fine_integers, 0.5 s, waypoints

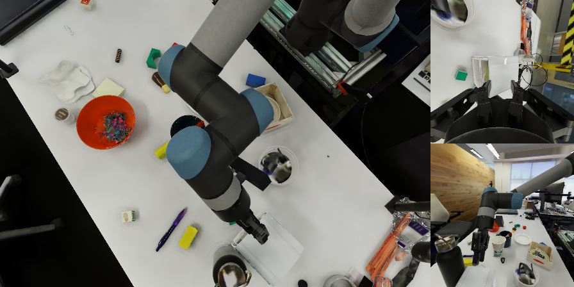R 588 375 186, -8 64 -77, -10 76 64, 44. Camera 646 306 806, -18 -22 -96, -79 61 0
58845,37463,18560,1957,-29053,-10592,4424

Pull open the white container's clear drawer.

58848,37463,15437,1941,-29042,-10591,4432
